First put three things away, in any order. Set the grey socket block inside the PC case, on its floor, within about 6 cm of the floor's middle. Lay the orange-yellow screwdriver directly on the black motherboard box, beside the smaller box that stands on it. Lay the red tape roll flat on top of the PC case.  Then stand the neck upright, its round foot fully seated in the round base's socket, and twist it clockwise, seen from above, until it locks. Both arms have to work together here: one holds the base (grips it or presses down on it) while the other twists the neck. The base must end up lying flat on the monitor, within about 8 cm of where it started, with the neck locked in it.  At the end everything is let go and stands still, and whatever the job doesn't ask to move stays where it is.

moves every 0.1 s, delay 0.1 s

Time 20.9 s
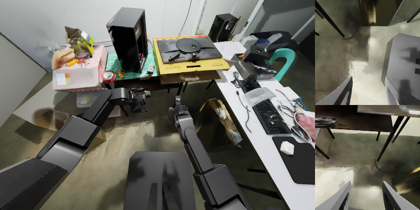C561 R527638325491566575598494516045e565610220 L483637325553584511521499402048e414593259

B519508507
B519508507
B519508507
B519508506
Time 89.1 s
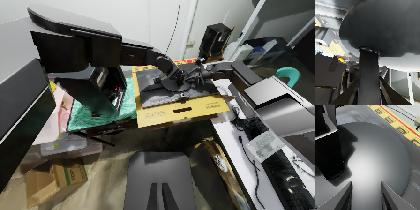C561 R544615365423557528534499594042e607567286 L532604356569572506472520594028e447527317

R502506499 L502496500
R502505499 L502496500
R502506499 L502497500
R502506499 L502497500
R502506499 L502498500
R502506499 L502498500
R502506499 L502498500
R502506499 L502498500
R502506499 L502498500
R502506499 L502498500
R503506499 L502498500
R503506499 L501498500
R502506499 L501498500
R502506499 L501498500
R502506499 L502503500
R502506499 L502507501
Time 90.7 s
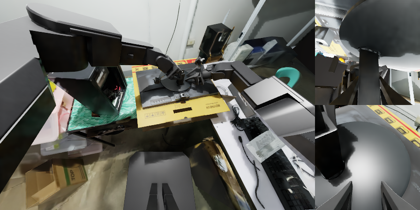C561 R544615365423557528534499594042e607567286 L532604356569572506472519594028e447526317

R502506499 L501507501500500500527
R502506499 L502507501500500501527
R502506499 L501508501500499502523
R502505499 L493516503499497504505
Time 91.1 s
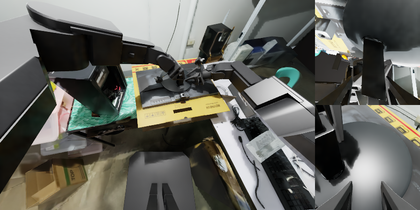C561 R544615365423557528534499594042e607567286 L535602355571570504475519595049e447526317

R502505499 L488521503498497504500
R502505499 L487521504498497504500
R502505499 L488518504499497503500
R501502499 L491515503499497502500
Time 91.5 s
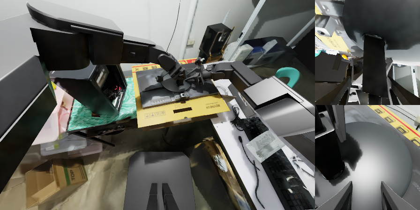C561 R544615365423557528534499594042e607567286 L535601355571570505475518595053e448526318

R501499500 L493513500
R503492500 L492501501
R504486500 L490491502
R510471502 L485479502
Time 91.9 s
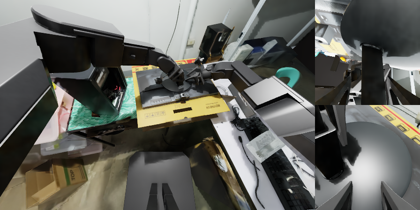C561 R545615365424559528534500594042e608567285 L534604355570572505473519594053e447526317

R516459503 L482469501
R514455508505500502500 L483461503
R507457511506500503500 L484462501
R499467510505500503500 L489470499e479487495
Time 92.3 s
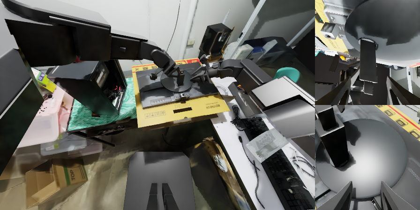C561 R551611362426562525535504594042e612566283 L526596356568573505472519594053e440521317

R497470512506500503500 L493473499e482490496
R498472512506500503500 L498482499
R498473512506500503500 L500488499
R498473512506500503500 L502489500
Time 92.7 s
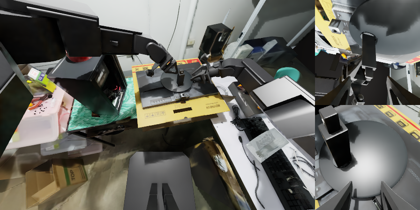C561 R551610361426562524535504594042e612565283 L523591356569573505472520594053e435518316

R499473512506500503500 L502489501
R500479509504500502500 L501490501
R500490504 L500492501
R499497501 L499496501
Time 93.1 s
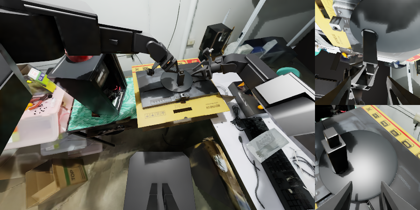C561 R550603364425560527535501594042e613564284 L524589356569572505473519594053e435518316

R499498500
hold
hold
hold
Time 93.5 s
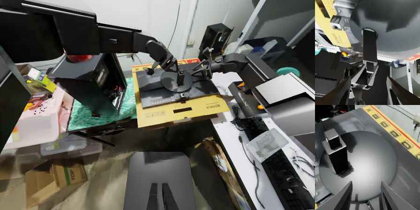C561 R550603364424559527534500594042e613564284 L524589356569572505473519594053e435517315

hold
hold
hold
hold
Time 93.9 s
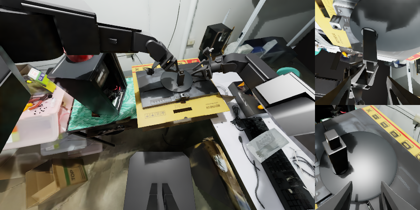C561 R550603364424559527535501594042e613564284 L524589356569572505473519594053e435517315

hold
hold
hold
hold
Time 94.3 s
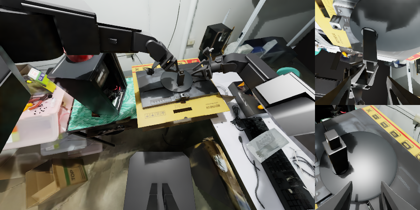C561 R550603364424559527534501594042e613564284 L524589356569572505473519594053e435517315

done
